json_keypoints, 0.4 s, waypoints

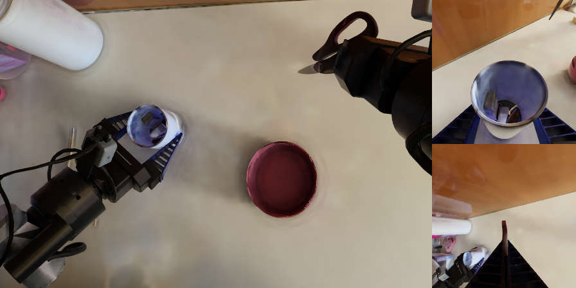R 464 -200 236, 58 44 -69, -3 -83 -56, 6. L 397 92 50, 68 -59 -43, -66 -75 0, 66. Camera 303 -200 861, 7 24 -97, 2 -97 -24
{"right": {"points": [395.1, -253.0, 318.9, 464.6, -189.1, 243.7, 463.8, -210.5, 229.2]}, "left": {"points": [315.0, 163.3, 100.8, 368.7, 59.7, 49.5, 425.3, 124.7, 49.7]}}

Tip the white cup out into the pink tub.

{"right": {"points": [395.1, -253.0, 319.0, 464.6, -191.6, 242.0, 463.9, -208.2, 230.8]}, "left": {"points": [315.9, 162.9, 128.9, 382.9, 74.2, 78.4, 412.8, 108.2, 78.6]}}
